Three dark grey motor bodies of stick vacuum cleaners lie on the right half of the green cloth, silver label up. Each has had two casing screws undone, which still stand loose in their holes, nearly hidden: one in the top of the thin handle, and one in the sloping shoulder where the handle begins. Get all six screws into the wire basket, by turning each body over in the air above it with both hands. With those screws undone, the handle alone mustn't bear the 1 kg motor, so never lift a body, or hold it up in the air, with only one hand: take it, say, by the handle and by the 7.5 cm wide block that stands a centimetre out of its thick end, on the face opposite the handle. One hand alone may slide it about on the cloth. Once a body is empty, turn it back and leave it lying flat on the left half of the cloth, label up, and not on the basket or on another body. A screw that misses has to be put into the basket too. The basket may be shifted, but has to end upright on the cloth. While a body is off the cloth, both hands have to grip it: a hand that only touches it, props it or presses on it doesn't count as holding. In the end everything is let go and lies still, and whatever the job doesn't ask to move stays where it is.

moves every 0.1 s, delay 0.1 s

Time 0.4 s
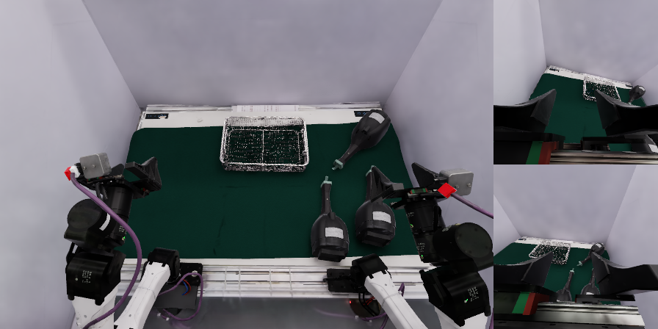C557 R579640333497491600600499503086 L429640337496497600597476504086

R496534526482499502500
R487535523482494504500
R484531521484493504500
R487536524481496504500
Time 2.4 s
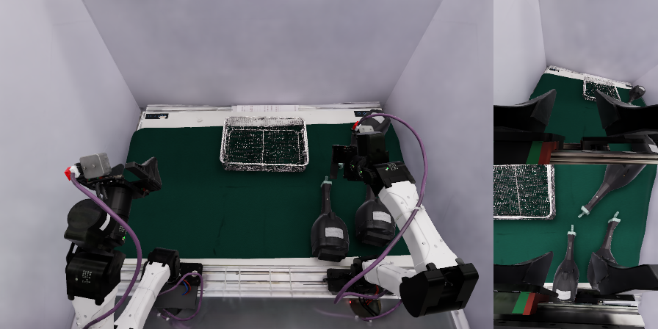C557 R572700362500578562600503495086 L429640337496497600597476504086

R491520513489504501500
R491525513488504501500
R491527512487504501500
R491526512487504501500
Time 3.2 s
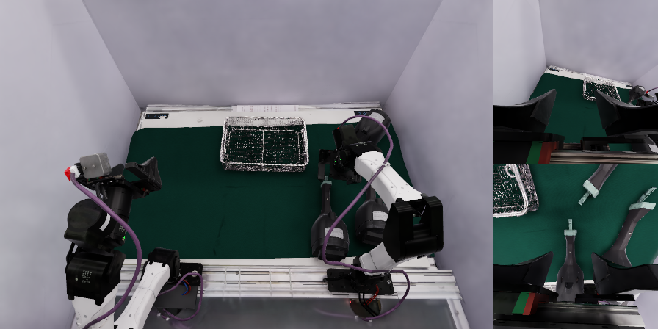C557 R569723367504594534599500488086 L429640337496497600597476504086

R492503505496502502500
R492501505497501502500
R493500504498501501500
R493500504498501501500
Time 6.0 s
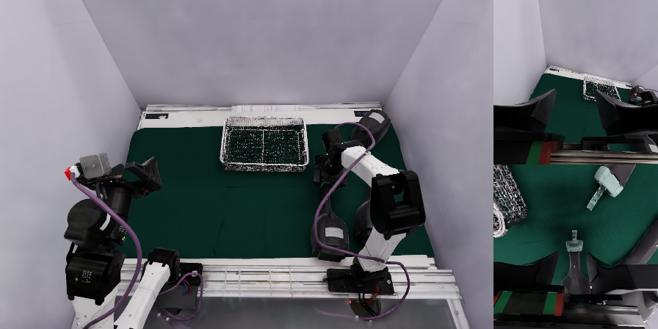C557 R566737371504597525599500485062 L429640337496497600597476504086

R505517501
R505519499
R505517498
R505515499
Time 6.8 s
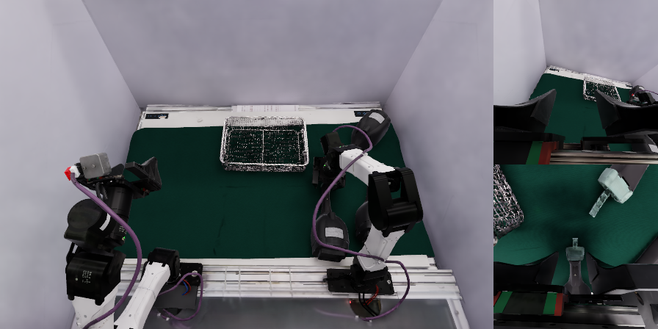C557 R566742371504597525599500485062 L429640337496497600597476504086

R506508497
R506508497
R505508497
R504506497
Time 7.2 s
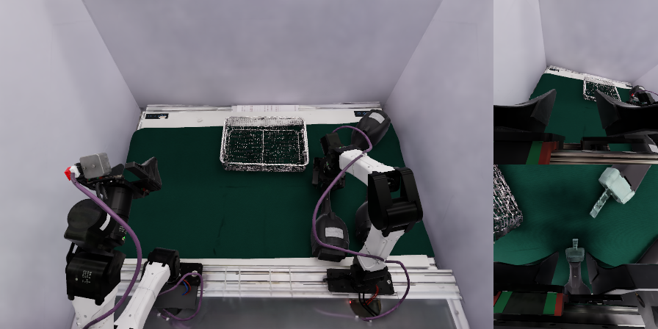C557 R566743371504597525599500486062 L429640337496497600597476504086

R503503499
R503501501
hold
hold
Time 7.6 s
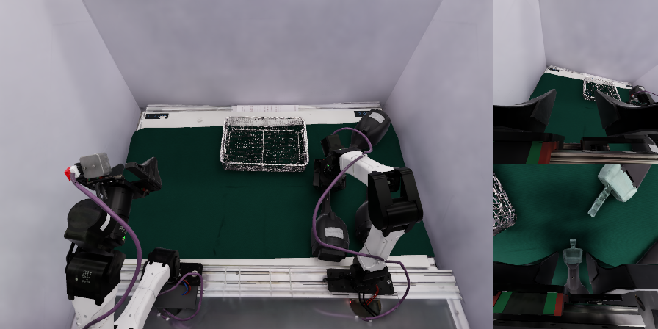C557 R567744371504597525599500487062 L429640337496497600597476504086

hold
hold
R499500497499500500490
R499500495499500500490
R499500495499500500460
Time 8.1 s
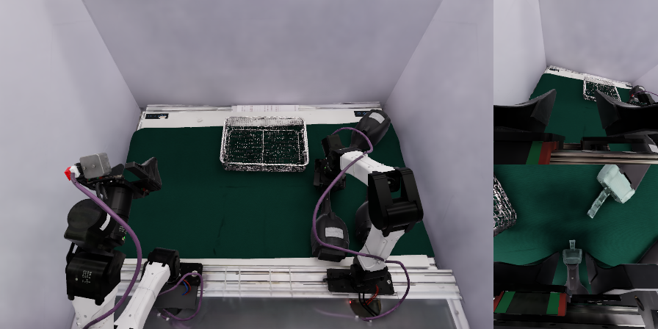C557 R567744371504597525599499487047 L429640337496497600597476504086

R499500496499500500460
R499499497500500500460
R499499497500500500461
R500499497500500500461
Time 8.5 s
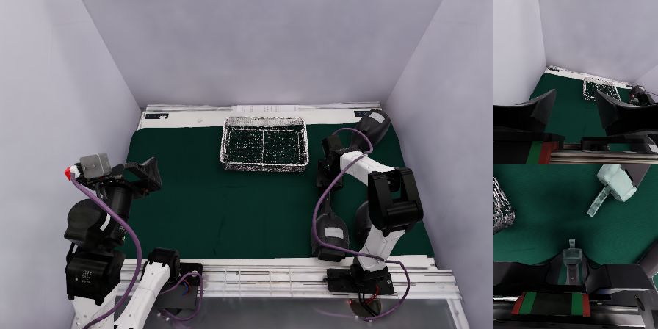C557 R567744370504597525599499487039 L429640337496497600597476504086

R500499497500500500461
R500494498502499499490
R500488498505498499490
R496488499504496499490
R491489499503493499490
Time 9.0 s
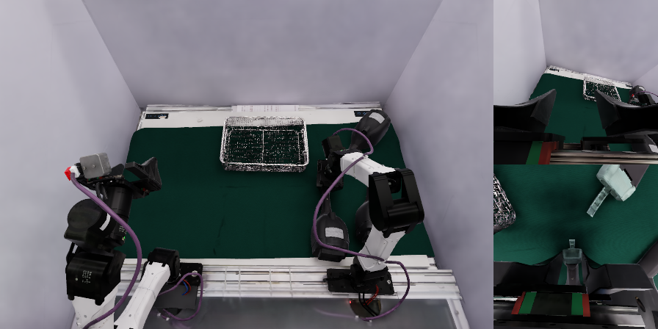C557 R567744370503596528599500487039 L429640337496497600597476504086

R480490499502488499490
R471490500501484499490
R461490500501478499490
R456490500501475499490
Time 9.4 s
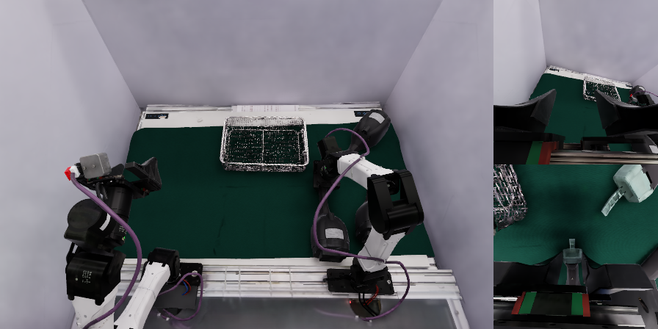C557 R559743370500596529600500500039 L429640337496497600597476504086

R453490500501473500490
R451491500500472500490
R452492497500471499490
R453492496500471499490
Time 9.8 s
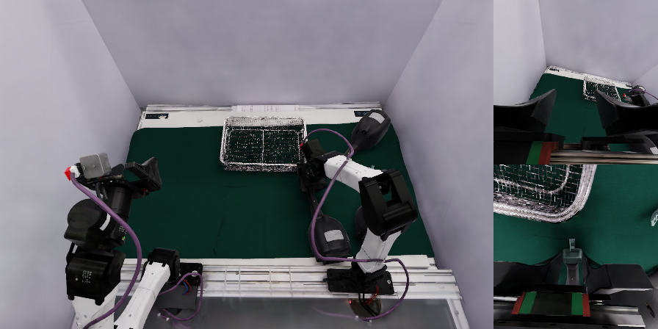C557 R545743367492596528597501525039 L429640337496497600597476504086

R454490493501471499490
R455490491501471499490
R457490487502470499490
R457490485502470499490
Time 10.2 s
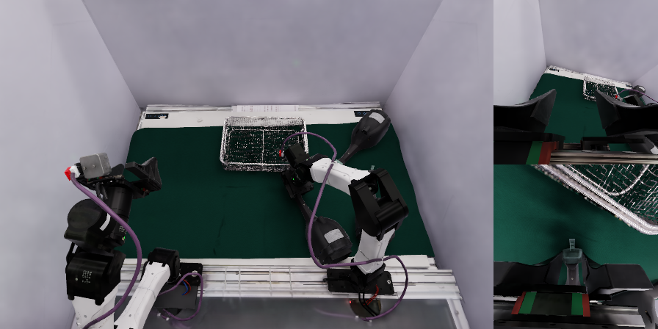C557 R532744361485596524588501548039 L429640337496497600597476504086

R460490481502470499490
R461490480502470499490
R462490478502470500490
R463490476503470500490
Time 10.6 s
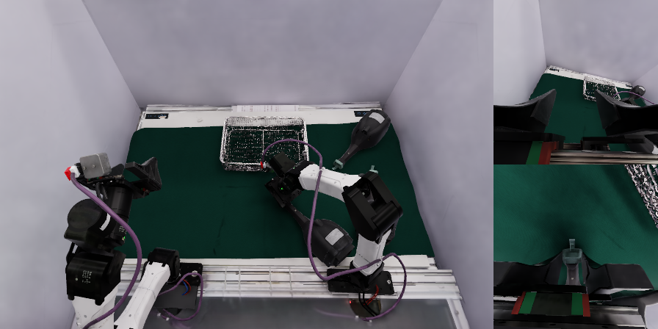C557 R521744352480596519573502569039 L429640337496497600597476504086

R465490474503469500490
R466490472503469500490
R469490470503469501490
R472490468504469501490
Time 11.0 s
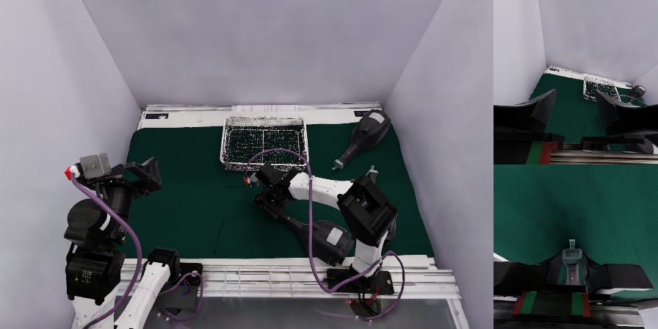C557 R514744343476596512555503583039 L429640337496497600597476504086

R476490465504469502490
R479489462504469502490
R480489458503469503490
R480489458503469503490
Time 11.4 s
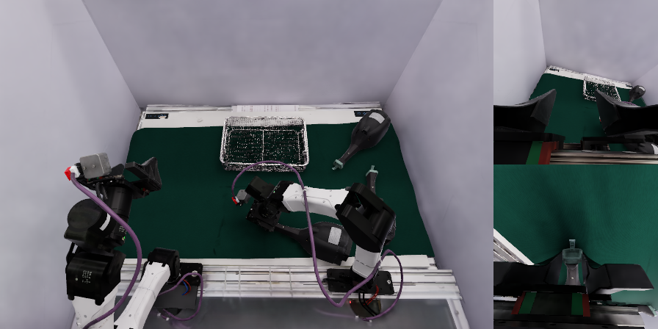C557 R508744330474596506532503595039 L429640337496497600597476504086

R485489471503477503490
R479489473503478503490
R473489473503479504490
R471488474503480504490
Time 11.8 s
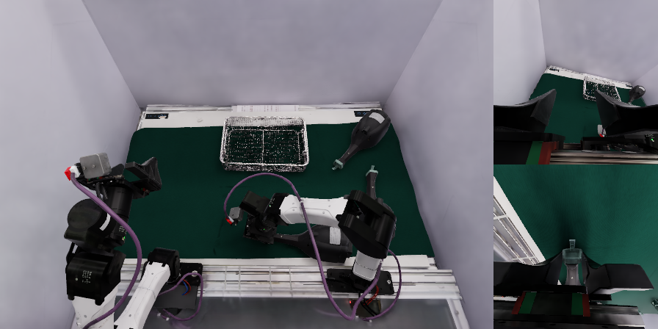C557 R506744320475597501513502599039 L429640337496497600597476504086

R460488476502481505490
R451487481502485506490
R448487487501488507490
R439487493501492508490
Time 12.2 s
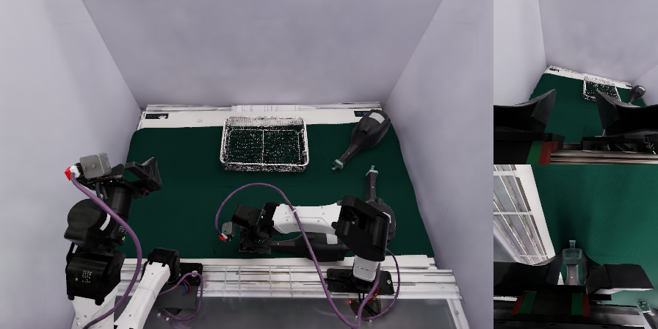C557 R500744313479598498498502600039 L429640337496497600597476504086

R434486499501496509490
R437486503501499509490
R439486514502505510490
R444486523502510510490
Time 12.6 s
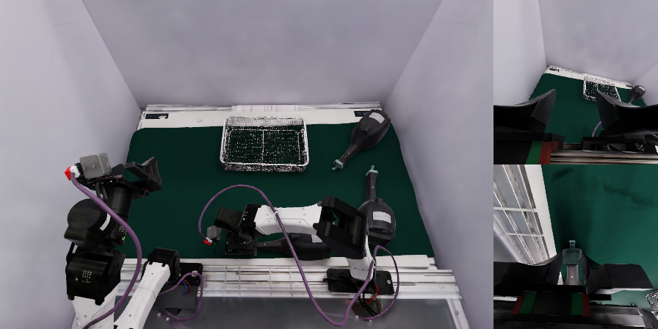C557 R489744313479598497497502600039 L429640337496497600597476504086

R451486524502511509490
R460486535502517510490
R470486543503521509490
R480486552503525508490 L504506502497503500500
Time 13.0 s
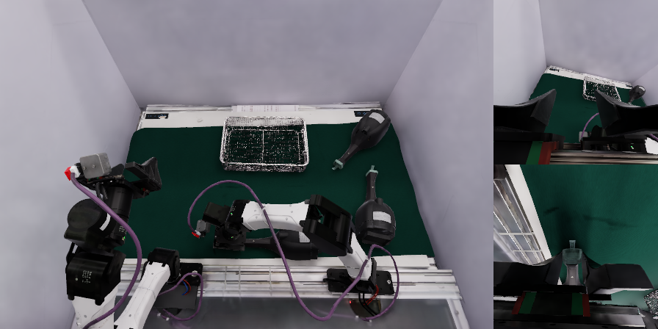C557 R482744319478598500508502600039 L429640337496497600597476504086

R485486555503528508490 L508511505494505499500
R491487553504527508490 L515521508489509499500
R495487551504527507490 L522528511485513499500
R498487548504527507490 L530535512482516500500
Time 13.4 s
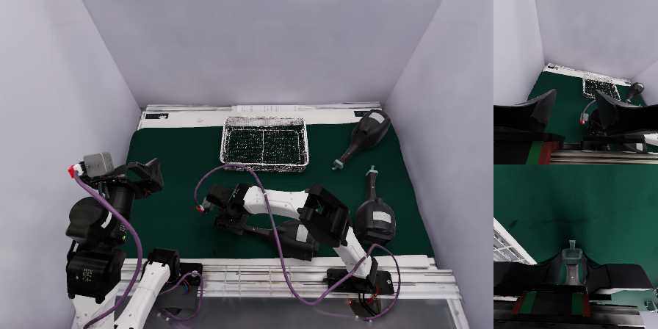C557 R484744335478597508536501593039 L432645339500506600597476501086

R500488547504527506490 L537538511480518500500
R497488536504521506490 L533530506485516499500
R498488533504521505490 L527529504485510501500
R500488532504521505490 L521530504486505502500
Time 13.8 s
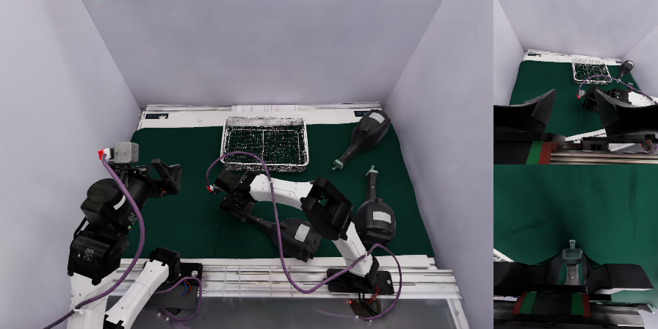C557 R489744345480597513552499585039 L442653341519521596596476487086

R499488530503519505490 L523526502487506502500
R502488530503521506490 L525529501486505503500
R504488530503522506490 L524529501486502504500
R505488529503522506490 L527529498487503504500
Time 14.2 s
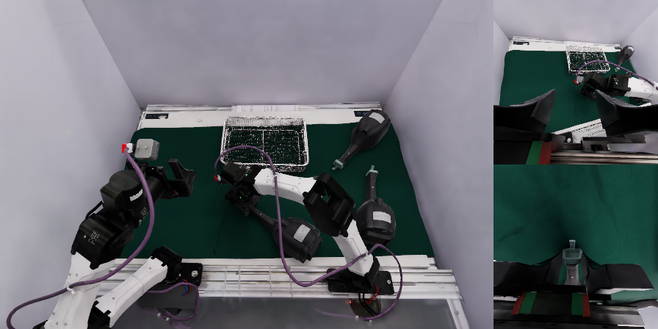C557 R493744351483597516564498577039 L452661341530534589594476478086

R508488528503522505490 L529530496488503504500
R510488527504522505490 L527530494488501505500
R511488526504522505490 L526527493490501505500
R513488524504523505490 L528526490491501505500
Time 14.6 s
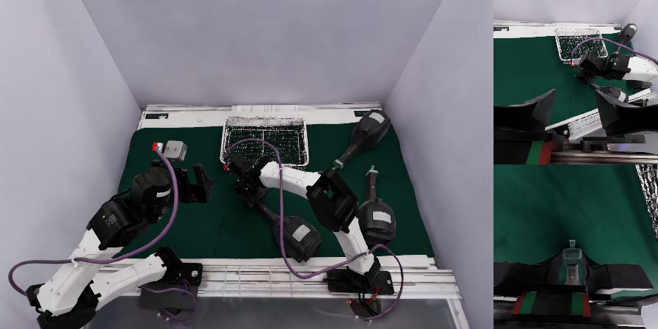C557 R500744359487597519577498564039 L466671338536548580593478471086

R515487523504523506490 L527526489491500505500
R518488522504524505490 L526525487492500505500
R521488522504524505490 L526525486493499505500
R522488520504524504490 L525525485494499505500
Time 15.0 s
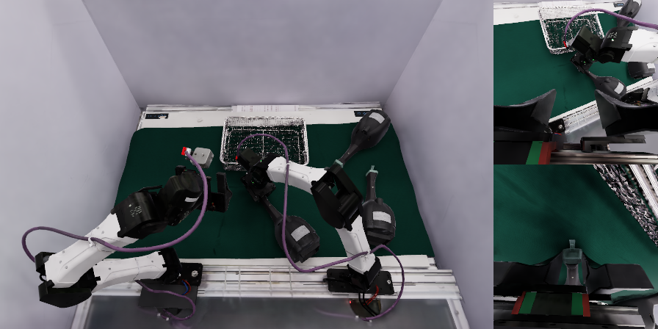C557 R506744363489597521586499552039 L475678334538557573592480467086

R522488518505523503490 L524524484495499505500
R523488517505524503490 L523524483495499505500
R525488515505524503490 L523524482496498506500
R525488514504524502490 L522523481497498505500
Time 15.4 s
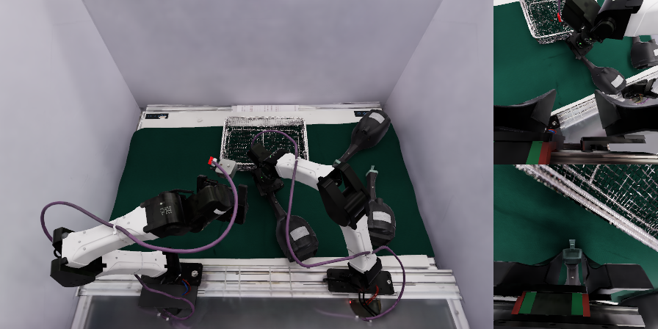C557 R515744367493597524594499534039 L487687327537565566592484464086

R527488512504524502490 L521523480497498505500
R528488511504524502490 L521522480498498505500
R529488510504524502490 L519521481499498504500
R531489508504524501490 L520521480499498504500
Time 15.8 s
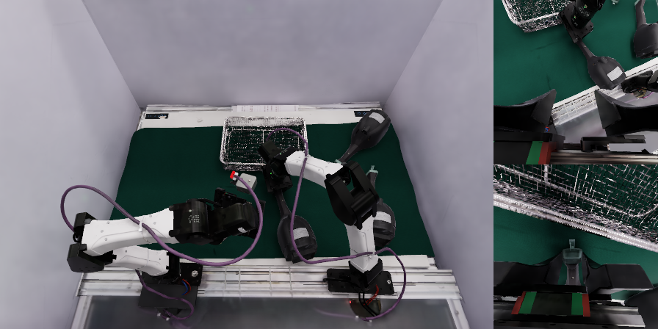C557 R523744369497597525598498519039 L495695319535570562591488461086

R531488506504523501490 L520520480500498504500
R531489504504523501490 L521519480500497503500
R532489502504523501490 L522519480501497503500
R533489501504523501490 L524517480501497501500
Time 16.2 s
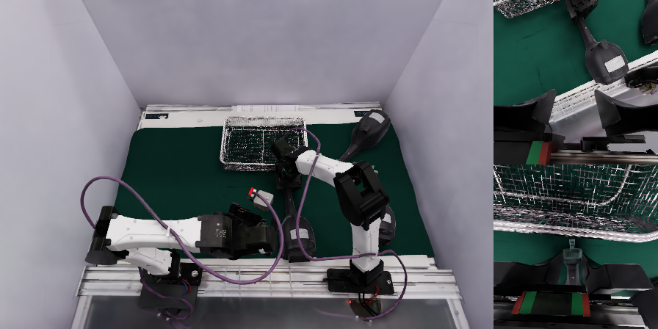C557 R534744370502597526600498498039 L502706310530576558591495460086

R532489500504522500490 L525513481501497500500
R529489499504521500490 L528512481501497498500
R526489498503519500490 L530513482502497497500
R524489498504518500490 L530514482502497498500
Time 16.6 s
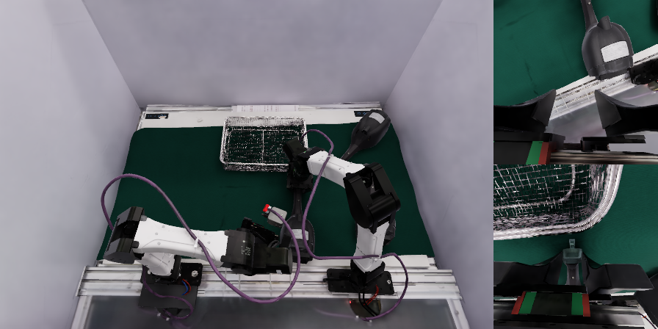C557 R543744369507596526598498481039 L509716303526578557591499459086

R520489499504516500490 L528514485503497498500
R515489499504514500490 L525509489503497497500
R511489500503512500490 L521505493503497496500
R509489502504511500490 L519501496503497496500
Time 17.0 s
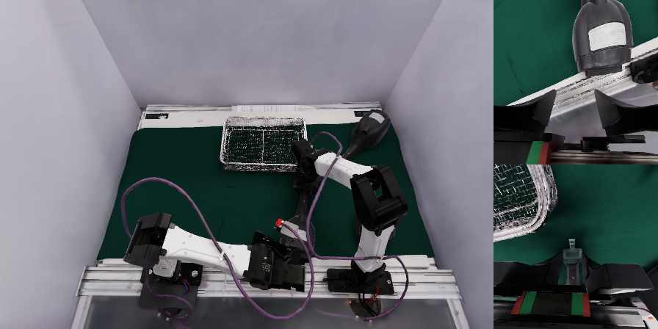C557 R548744367510596525596497473039 L514723298524579557592501460086

R507489502504510500490 L517497498503497496500
R505491502503509501490 L515496499503498496500
R504492502502508501490 L512496500504498497500
R503494503501508502490 L512495500504498497500
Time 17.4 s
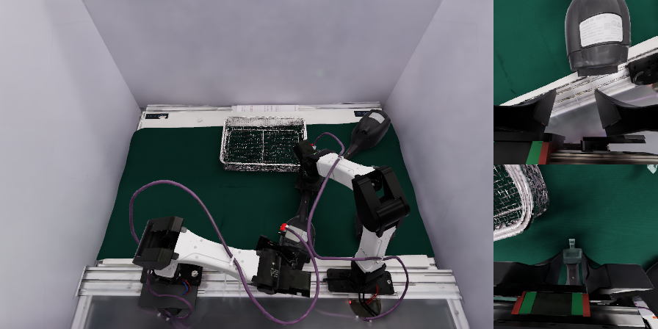C557 R549744367511596525595497470039 L517726297523579557592501461086

R503495502500508502490 L512496501504498498500
R504496502500509502490 L512496501504498497500
R504498502499509502490 L511496501504498497500
R503498502499508502490 L510493502504499497500
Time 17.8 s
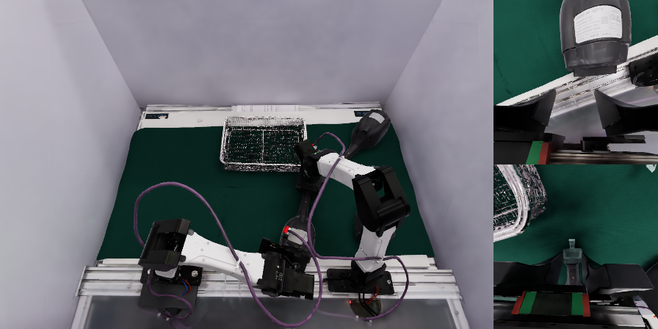C557 R549744367510597524595498469039 L518728296522579557592501462086

R502497502500508501490 L508491502504499497500
R501497502500507501490 L508489503504499497500
R501497503500507501490 L507488504504499497500
R501497503500507501490 L507488504504499497500
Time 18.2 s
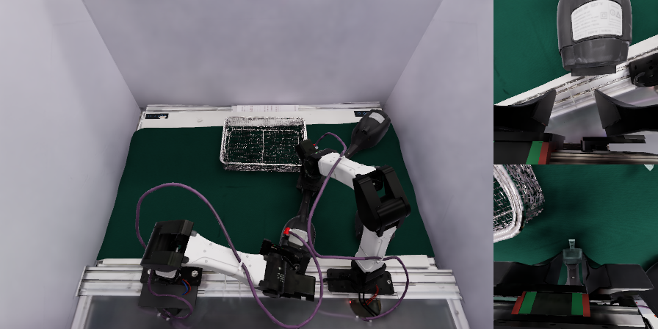C557 R550744367510597523595498468039 L519729295522579557592501462086

R501497502500507501490 L506489504504499497500
R500497503501506501490 L504490503503499498500
R499497504501504500490 L501494503
R498497504 L499498502
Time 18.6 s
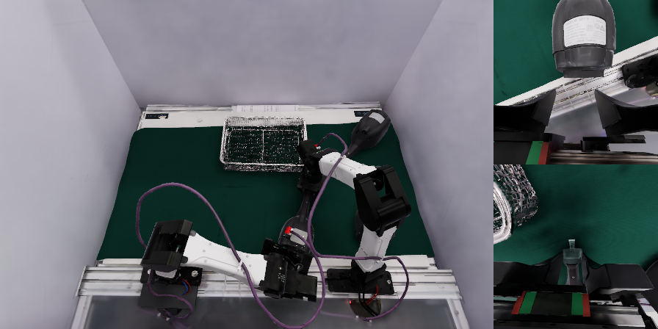C557 R551744366511597521593497463039 L521726296525577559593498463086

R497497505 L498500502
R496497506 L497501501
R496497506 L497501500
R496498506502499501490
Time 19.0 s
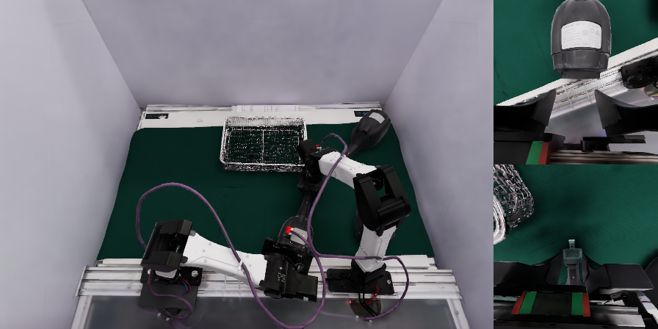C557 R551744366512597520592496462039 L521726296524576560593499463086

R496498506503499502490
R497498506503499502490
R497498506503499502490
R498498503503499501490 L506508504
R499498501503499501490 L510514507
R500498500503499501490 L513518508
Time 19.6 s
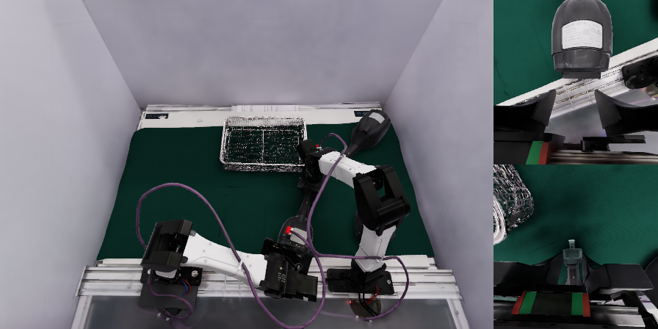C557 R551744366512597520592496462039 L521727296524577560593501463086

R501498500503499501490 L513517511
R501498500503499501490 L513512513
L511509514
L509508512
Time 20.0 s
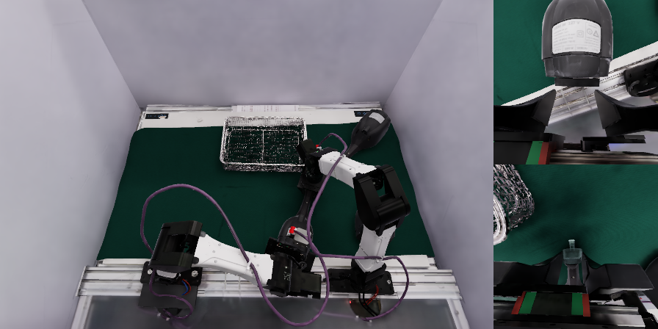C557 R551744366512597520592496462039 L524731299523576560593501463086

R500498500 L507508510
R501498499 L506508509
R501498499 L505508510
L505508510
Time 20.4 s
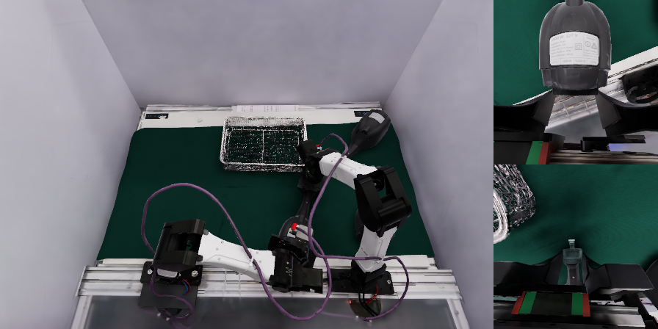C557 R551743366511597523592499462039 L526732302524576561593500463086

L503507508
L502506505
L501505502
L500505502
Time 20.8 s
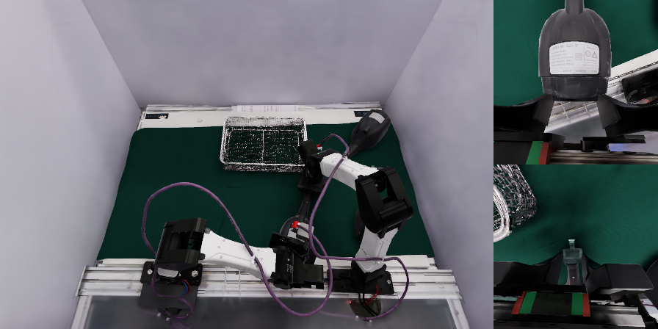C557 R551743366511597523592499462039 L527732303524576561593500463086

L500505502
L500505502
L500505502
L498505501
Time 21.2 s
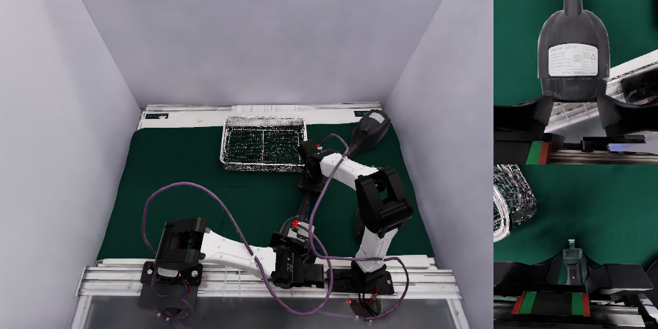C557 R551743366511597523592499462039 L527732303525576560593500463086

L497505500
L496505499
L497504500
L498501500
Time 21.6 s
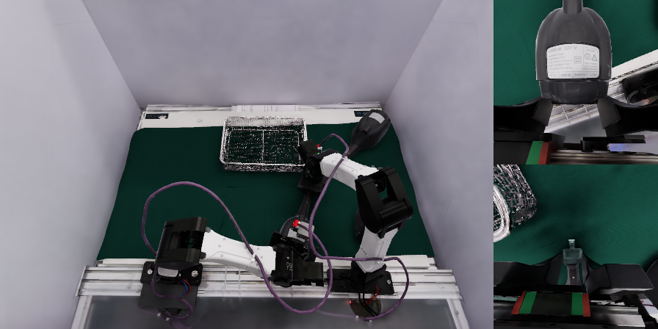C557 R551743366511597523592499462039 L527733303524577559593500462086

hold
hold
L499500500500499500460
L500500500500499500460
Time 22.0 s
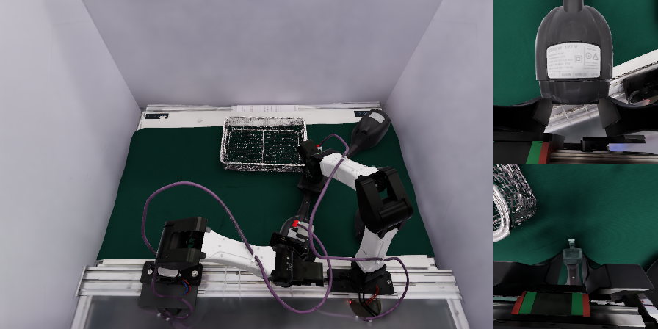C557 R551743366511597523592499462039 L527733303524577559593500462075

L500500500500499500460
L499500500500499500460
L499500500500499500460
L499500500500499500460
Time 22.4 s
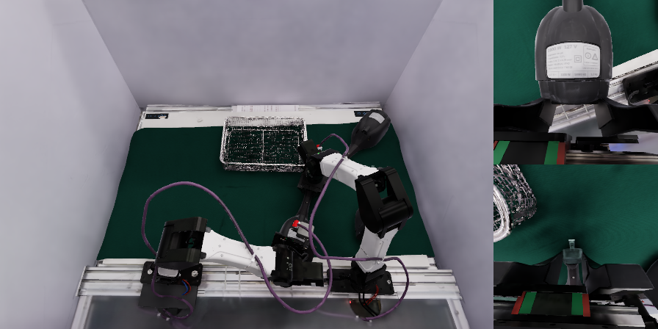C557 R551743366511597523592499462039 L527733303524577559593500462073

R502495500500502500490 L498496504501501501490
R504489501501504501490 L498492508503503502490
R507479504503507503490 L494486514505507503490
R509470507505510504490 L491479519506510504490
R512460510507514506490 L486471528509514506490
R513455512508517507490 L483461534511517505490
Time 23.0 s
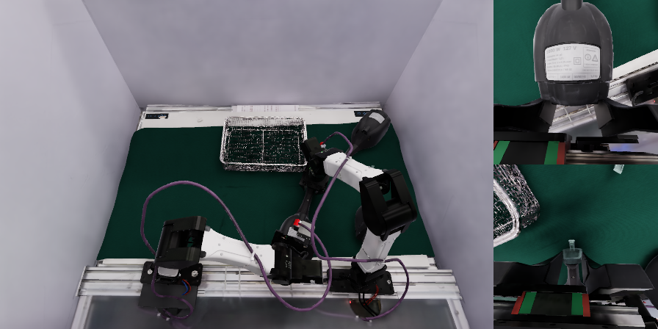C557 R553738369510595528590504456039 L525734306524577560590505456073

R511454515508518508490 L482454539512518505490
R510454517508517508490 L484448542514519504490
R508460515507515507490 L488449539514517502490
R507464516507514507490 L489452540514516502490
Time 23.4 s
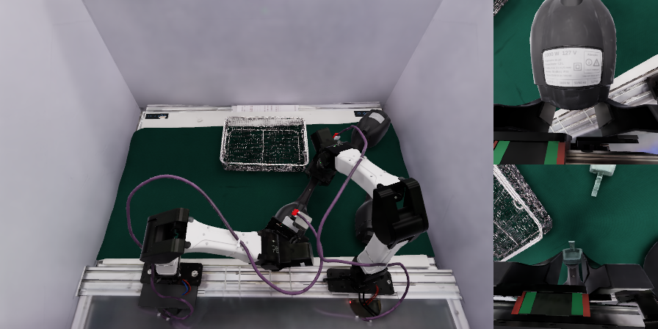C557 R556727374507593537581516443039 L518728317526575561581518444073

R505465518507514508490 L489453542515516502490
R504465520508513508490 L490453543515516502490
R501464523509513509490 L489452545517516502490
R500464524510512509490 L490452545517516502490
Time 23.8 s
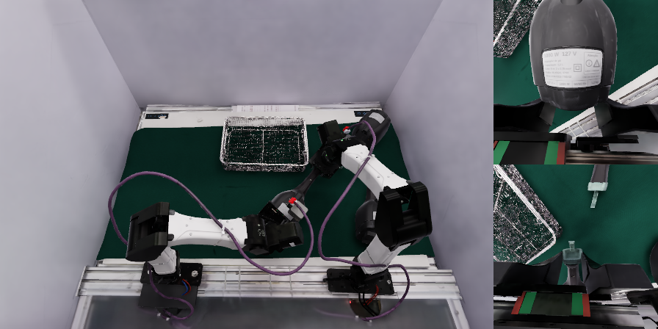C557 R557720380507590543572525435039 L512722328528573562572527436073

R499464525510512509490 L491452545518516501490
R498464527511512509490 L491452547518516501490
R496464529512511509490 L491451548519516501490
R495465530513511509490 L492451547519516501490
